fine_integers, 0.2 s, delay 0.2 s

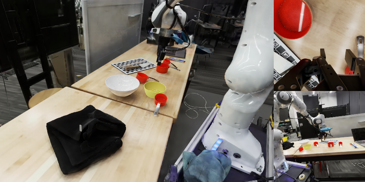R 489 -287 99, 5 5 -100, -64 77 1, 42. Camera 35 587 469, 48 -70 -53, -79 -61 8
48919,-28682,9884,-10466,28963,436,4202

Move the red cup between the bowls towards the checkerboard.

47155,-22213,10331,-11194,29151,-67,4164
